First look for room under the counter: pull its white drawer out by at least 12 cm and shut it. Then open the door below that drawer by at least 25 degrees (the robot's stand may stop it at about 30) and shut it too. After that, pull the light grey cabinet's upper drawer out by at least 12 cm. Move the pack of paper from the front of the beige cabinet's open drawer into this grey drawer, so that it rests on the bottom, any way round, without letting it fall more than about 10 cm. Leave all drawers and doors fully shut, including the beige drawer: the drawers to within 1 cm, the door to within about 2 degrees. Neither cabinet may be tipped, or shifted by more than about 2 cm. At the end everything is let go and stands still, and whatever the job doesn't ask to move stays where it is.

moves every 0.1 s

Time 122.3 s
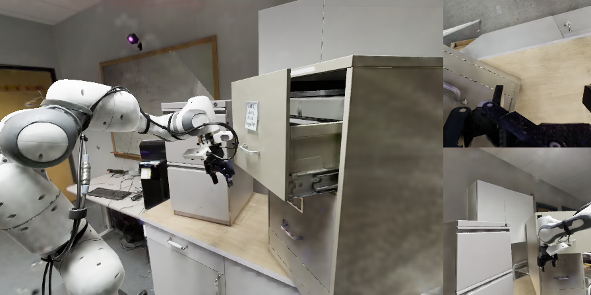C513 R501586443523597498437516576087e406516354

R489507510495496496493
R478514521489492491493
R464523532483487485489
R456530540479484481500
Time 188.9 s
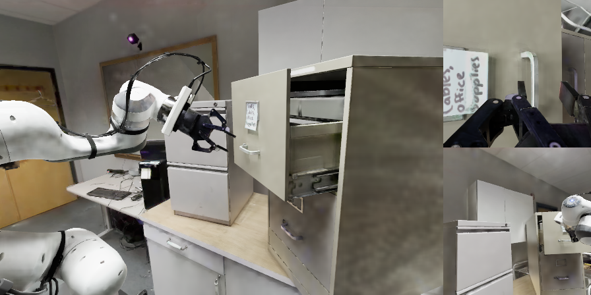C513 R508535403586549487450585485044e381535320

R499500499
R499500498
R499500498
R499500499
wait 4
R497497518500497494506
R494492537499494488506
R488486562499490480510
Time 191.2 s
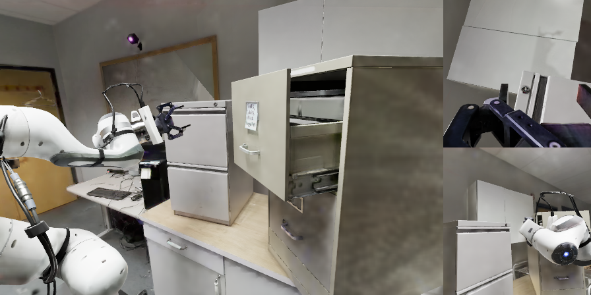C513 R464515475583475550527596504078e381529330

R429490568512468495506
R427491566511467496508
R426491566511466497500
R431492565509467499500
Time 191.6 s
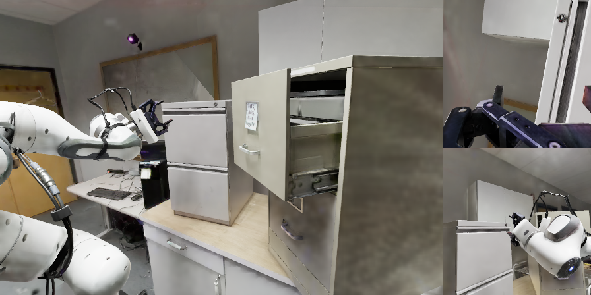C513 R441509490560460569530592527087e386526332

R436492564508468500500
R454493562506474501500
R469495560504480502500
R486500547502488502500
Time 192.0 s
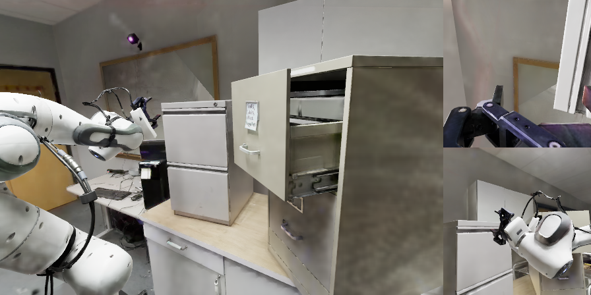C513 R426505504541454579523589540087e392522338

R495504534500493502500
R500507523499496502500
R500507515499497501500
R500507511499497501500
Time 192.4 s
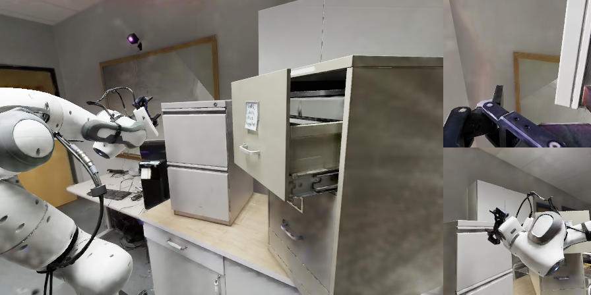C513 R425504508539454580521589541087e394520342

R500507510499497501500
R501507509
R502505507
R502503505
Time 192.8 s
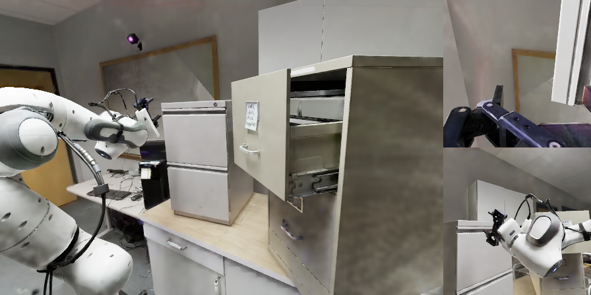C513 R425506510538455581519589541087e395519344

R501501502
hold
hold
R501499498
hold
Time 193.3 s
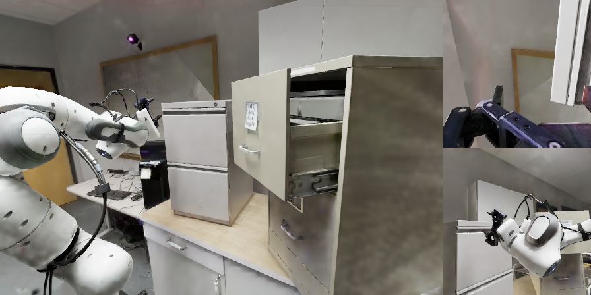C513 R425506511538455581519589541087e395519345

hold
hold
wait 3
R504499509
R509498519
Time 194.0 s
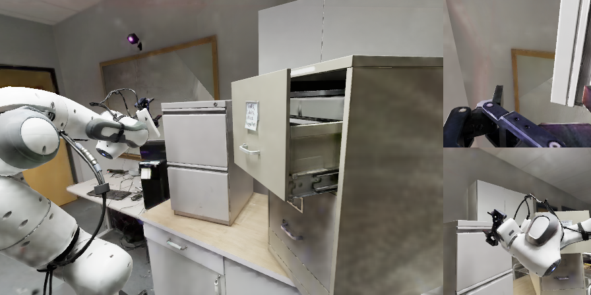C513 R425506511537454581520589541087e395519345

R513497528
R515497536
R514498537
R512499536
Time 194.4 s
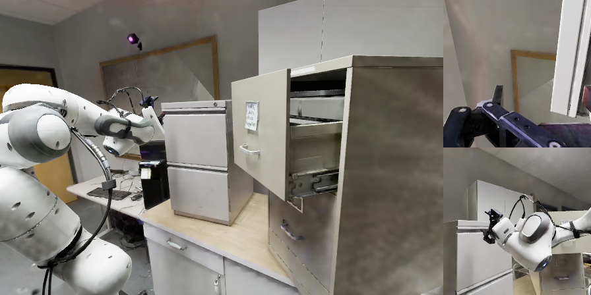C513 R429504518537455581520589541087e398517351

R509499530502500500500
R506498524504500499500
R503496517507500497500
R501495511509500497500
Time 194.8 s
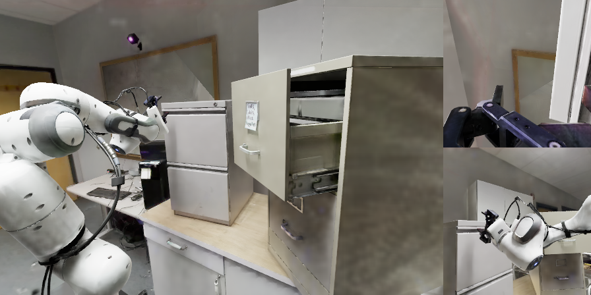C513 R431503523536452580521588543087e401516357

R500494506510500496500
R499493503511501496500
R498493500510501496500
R498494498509501497500
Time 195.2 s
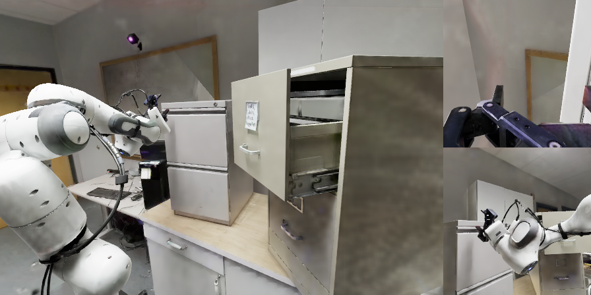C513 R431500524534444576524583550087e402516360

R498496496507501498500
R498497494505501499500
R497499491503501499500
R496500489
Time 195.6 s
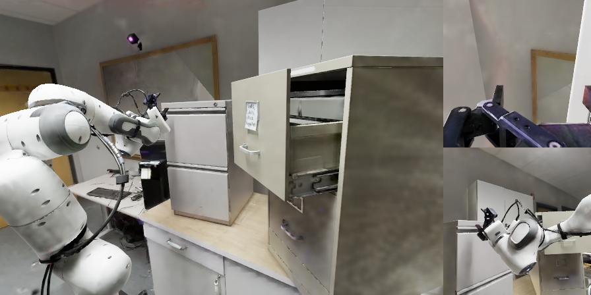C513 R430499523534442574525581553087e401516360

R495500485
R494502481
R493503479
R493504477e485504480
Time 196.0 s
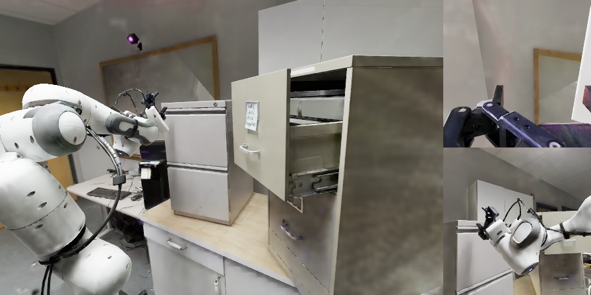C513 R428497521533441574526581553087e400516357

R492505474e483505477
R492506471
R491506466
R491507461
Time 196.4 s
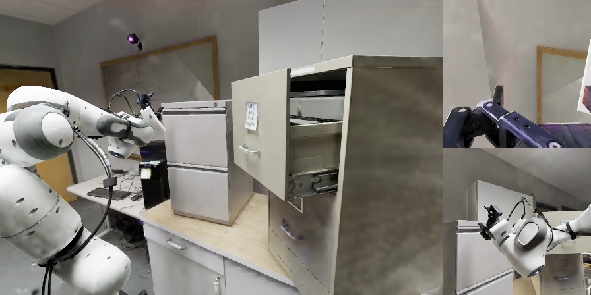C513 R425497515532440573526580554087e396518352

R488507455
R485507450
R482507443
R480507439
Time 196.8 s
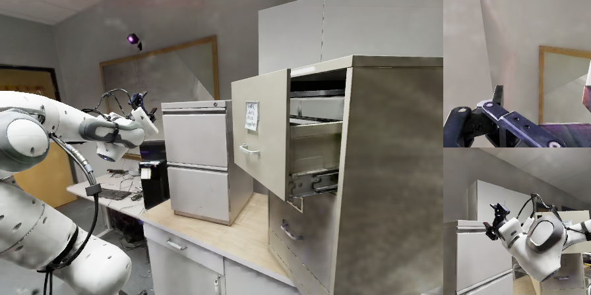C513 R419497504532440573526580554087e391522341

R480507435
R481507432
R482507431
R483507431501503501500
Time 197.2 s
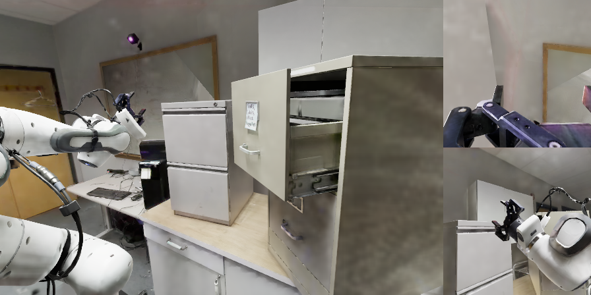C513 R411498488531440574525580555087e385530325

R486507435501503501500
R489507439501503501500
R493508448500503502500
R496509456500503502500
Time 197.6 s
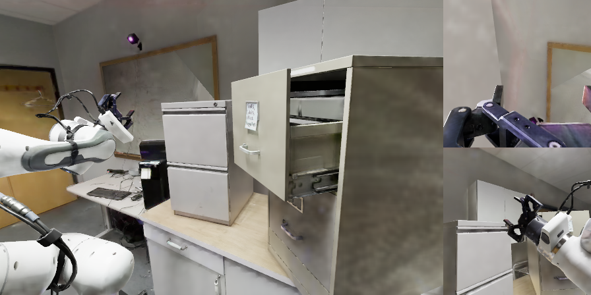C513 R405498473531439573525579555087e383541311

R500512466497503503500
R502515475494503504500
R505517483491503506500
R506518488490502507500
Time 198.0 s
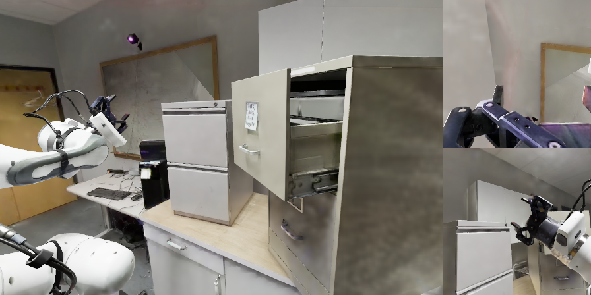C513 R403502467533444576524583550087e382548305

R507516491490502507500
R507513492490502506500
R500514480492502505500
R493515469494501504500
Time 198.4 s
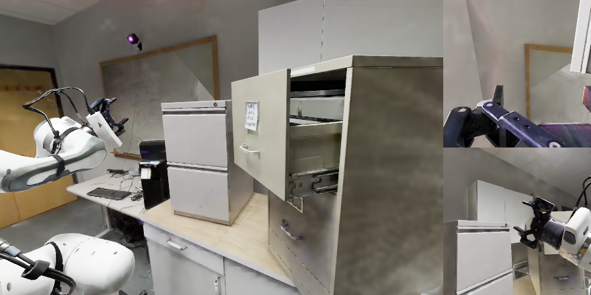C513 R402505466536453581520588542087e382552302

R496515463496503503494
R502515461497505502494
R522513463497511502491
R539511466497517501500
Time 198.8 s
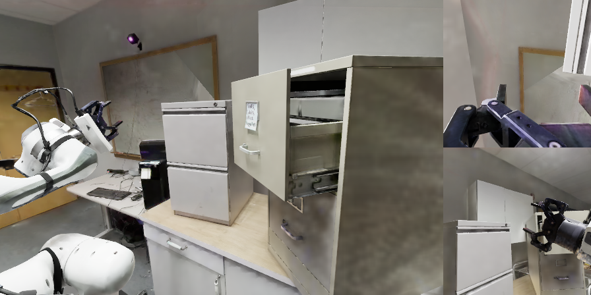C513 R402508457540457580521590538079e379562297

R561508468496525502490
R577505470494531503493e482520500
R587503468493534505489e486508504
R592504467491536507495
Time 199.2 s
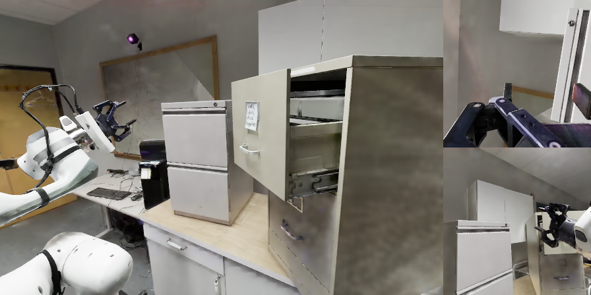C513 R421508449562460567529592527068e372568298

R592509466489535511490
R591512466487535514495
R589518468485533517490
R587522470484532520494
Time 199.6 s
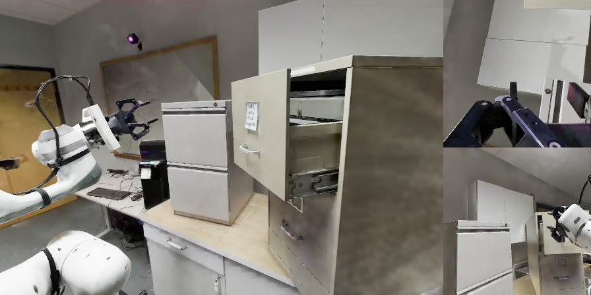C513 R446509438585473544526596510057e368566302

R584524470483530523490
R582526470483528526495e511449525
R580529468484526529491
R578532466484524532495
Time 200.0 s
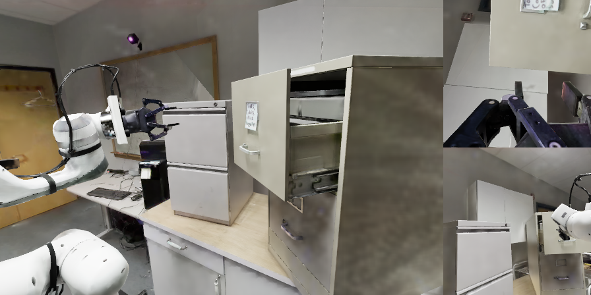C513 R468514426598496520505600494047e367557308

R577536463485522534495
R575539461486520536500
R574543460488517535500
R573545460490515534500
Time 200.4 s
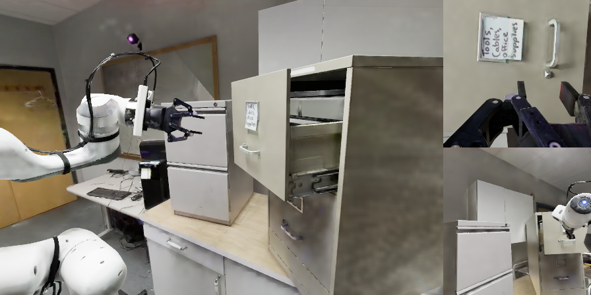C513 R490523413597525499475596488044e371545315

R567545467492511530500
R561544474493508525500
R540534486494505519500
R522525495495502513500
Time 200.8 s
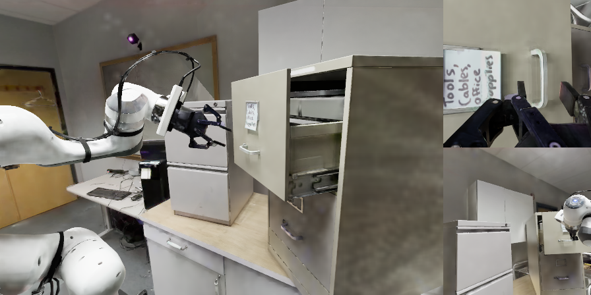C513 R506531404590541490458590488044e377537320

R508517502495500510500
R501514502496499508500
R499513501496499508500
R499514501496500508500
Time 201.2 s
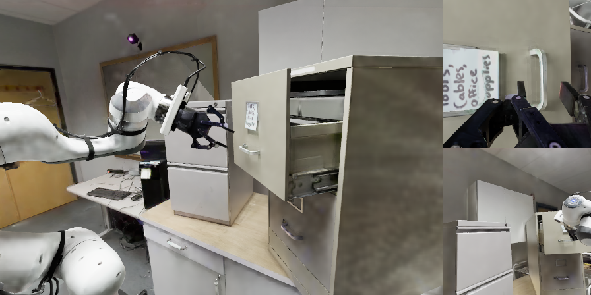C513 R508532404589545489454588487044e378536321

R500512501496500506500
R501508502497500504500
R500505502
R500502501
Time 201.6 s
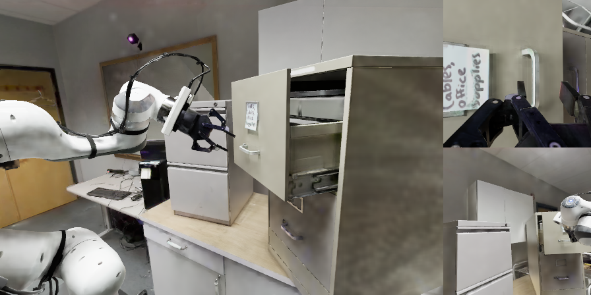C513 R508535404587548487450585484044e379534322

hold
hold
hold
hold
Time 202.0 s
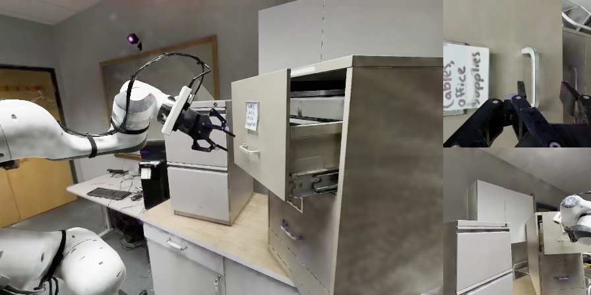C513 R508535405586549487450585484044e380534322

hold
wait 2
R470488549509486491540
R442477599517473481540
R416469639524463474540
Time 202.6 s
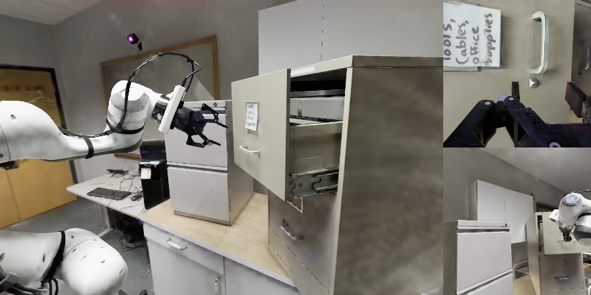C513 R500529422591541506460591485060e381535320

R403469653527459470531
R402472653527458470522
R434487606519471480513
R447491596516475483500
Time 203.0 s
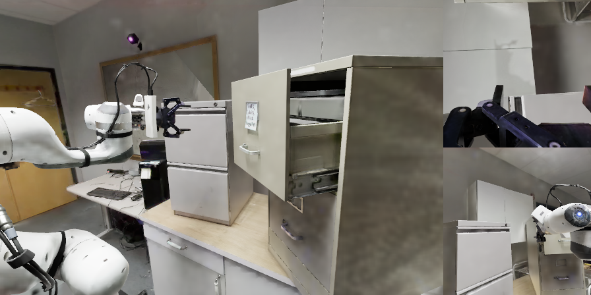C513 R471518462588506547493600500087e380534323

R464495577512480488500
R460489586513478486500
R461491584512478489500
R453489599513474487500
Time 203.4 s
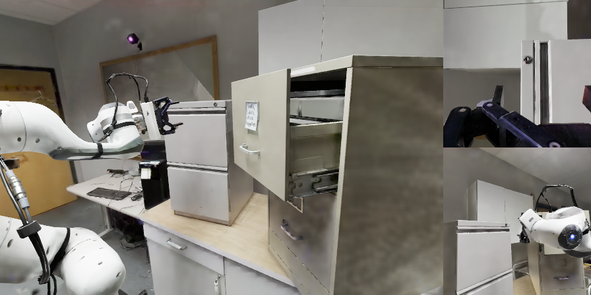C513 R458513483575484564509599515087e379528334

R457492591511476489500
R449489609513472486500
R459493591511477490500
R442489616514469486500
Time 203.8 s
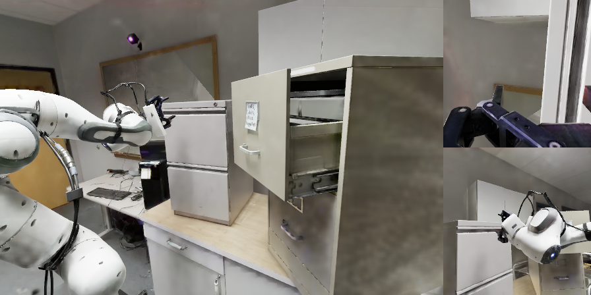C513 R442506508554463576520593532087e388521347

R459496589510477491500
R474503564506484496500
R492510538501491500500
R498509519500495501500
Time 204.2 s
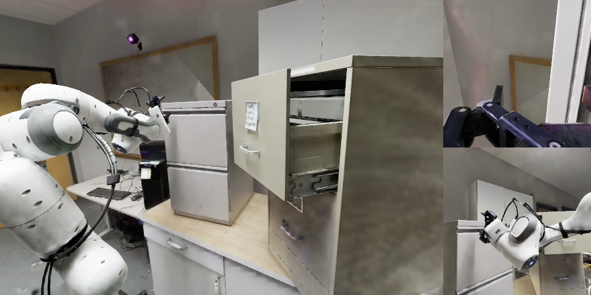C513 R434504526540454579521589541087e398517360

R499508509499496501500
R498509505499497501500
R499511505499497500500
R500511505498497500500
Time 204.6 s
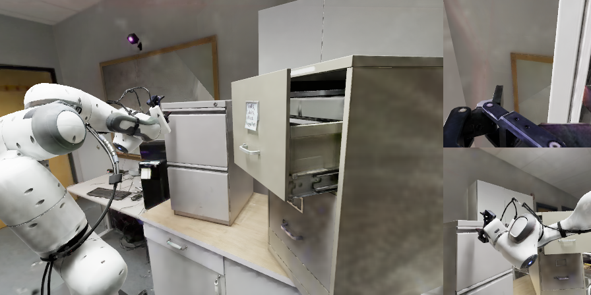C513 R434504527538453580520588542087e399516361

R501511503
R502508501
R502505499
R501502498
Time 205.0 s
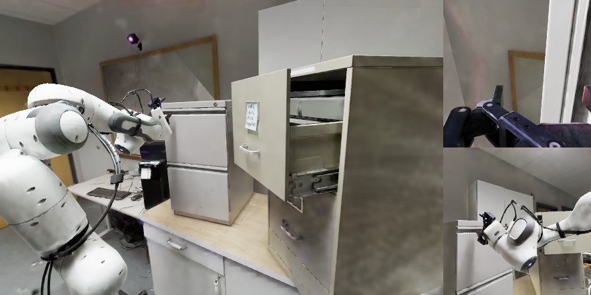C513 R434506528537454581519589542087e399516362

R500501498
R500500498
R500499498
R500498497
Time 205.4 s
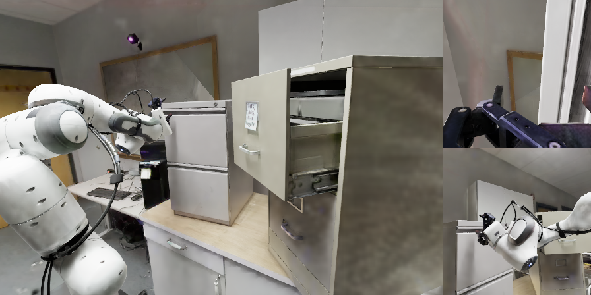C513 R434506528537455581519589541087e399516362

R499498497
R499498498
R499499498
hold
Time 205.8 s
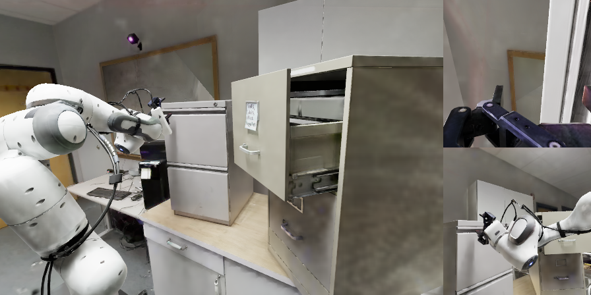C513 R434506528537455581519589541087e399516362

hold
hold
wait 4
R504498507
R506496513
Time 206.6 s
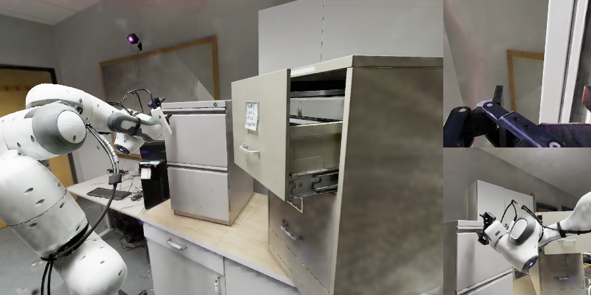C513 R434506527537455581519589541087e399516362

R508495517
R506495518
R506496521
R506497522
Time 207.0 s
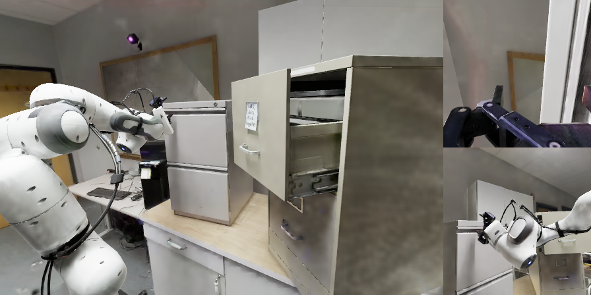C513 R436505529537455581519589541087e400516363

R506497522
R506497522
R505496522502501499500
R505495521503501498500
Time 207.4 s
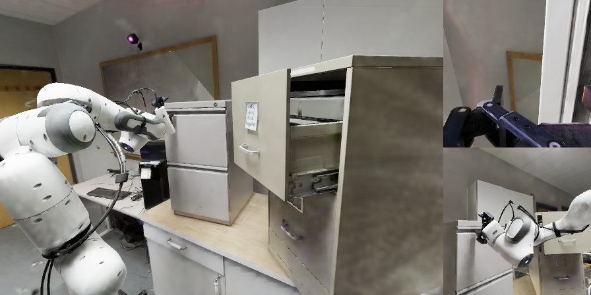C513 R437505532537454581519589542087e402516366

R504494519504501498500
R504495517503501498500
R503496514
R503496512
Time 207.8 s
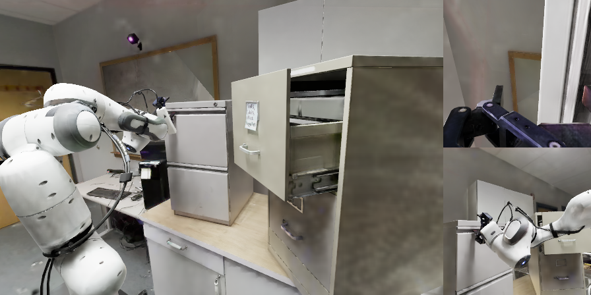C513 R438505534537453580519588543087e404516368

R502495510
R502495510
R502497509
R502499508
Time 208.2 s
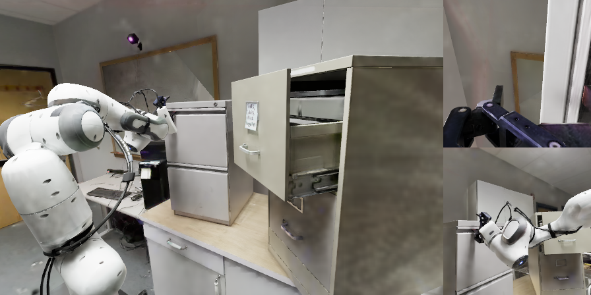C513 R438504535537452579520588544087e405516370

R501500505
R499500502
hold
R498502499
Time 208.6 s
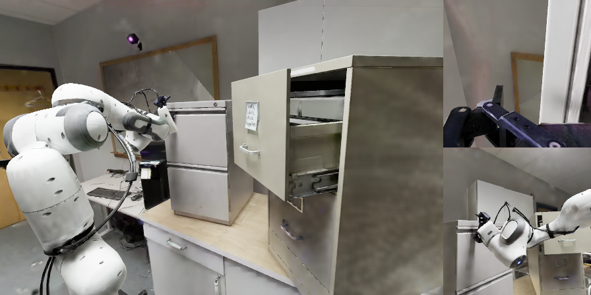C513 R438503537537451579521587544087e406516371

R498502499
R499502498
R500502498
R500502498
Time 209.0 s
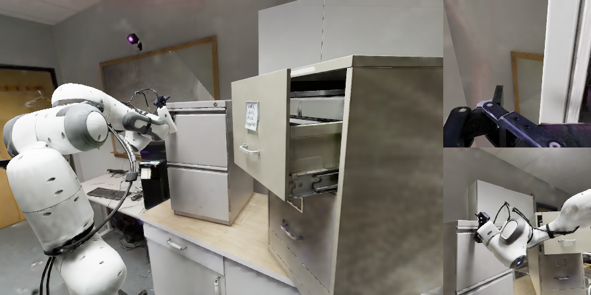C513 R438503537537451579521587544087e406516371

R501502498
R501502498
R501502498
R501499498502501499500
R501497498505501498500
R500494496508501496500
R498492496509500496500
R497491496509499496500
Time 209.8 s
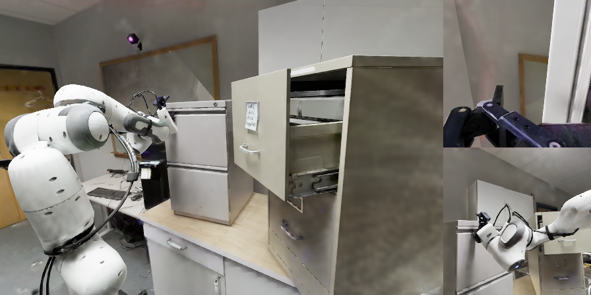C513 R438503536536446576525584548087e406516372

R496490495508498497500
R496488494507498498500
R496486492506498499500
R494486489505498500500
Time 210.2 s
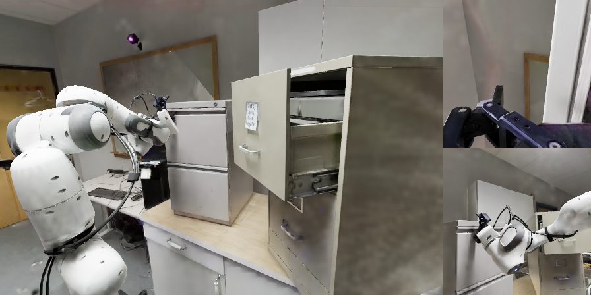C513 R438502536535443574526582551087e407516373

R493485486504498500500
R491485482504499500500
R489486478504499500500
R487486473504499500500
R485485469504499500500
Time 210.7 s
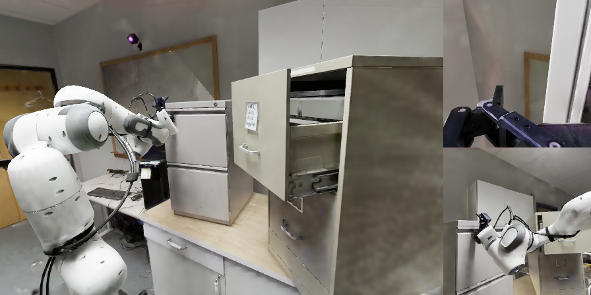C513 R437503534535443574527582551087e406516371

R483484463504499500500
R482484458505499500500
R479484451504499501500e461506456
R476484445504499501500e457508450
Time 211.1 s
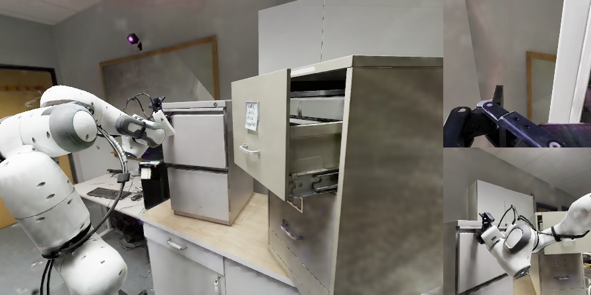C513 R434503528535442574526582551087e401516365

R472484437504499500500
R469485431504499500500
R466485423504499500500
R463485418504499500500
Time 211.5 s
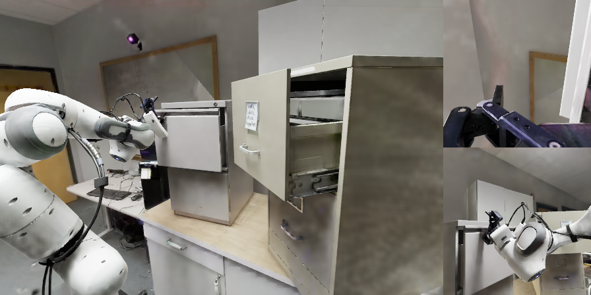C513 R428503515535443574526582551087e392519352

R461485413504499500500
R460485409504499499500
R459485408505499499500
R459485408505499499500
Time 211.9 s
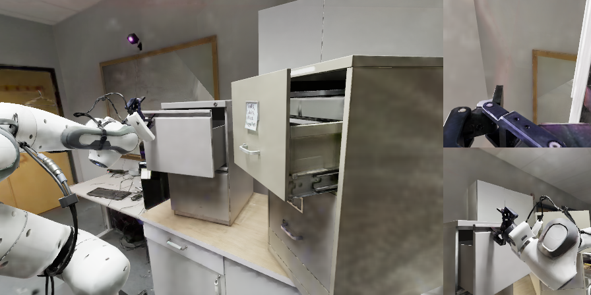C513 R419503495535443575525582551087e383527333

R462485413505499499500
R464486418505500498500
R468487428505500498500
R472489437504500498500
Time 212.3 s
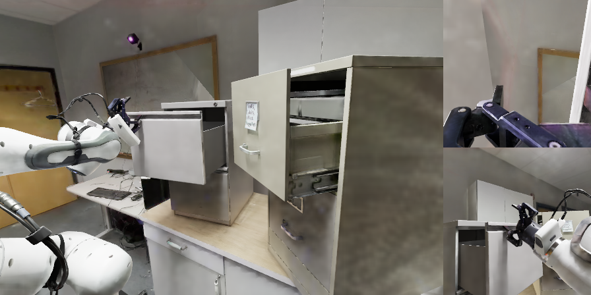C513 R411503477534443574524582552087e379540315

R479492452501501499500
R484496463498501501500
R489501474495501503500e499526477
R493505482492501504500e500520483
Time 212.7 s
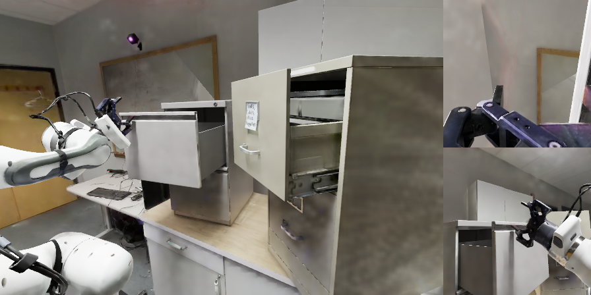C513 R407503468535445576524584549087e377549307

R495507487491500505500
R497508492490500505500
R492510482492500504500
R485512471494500503500
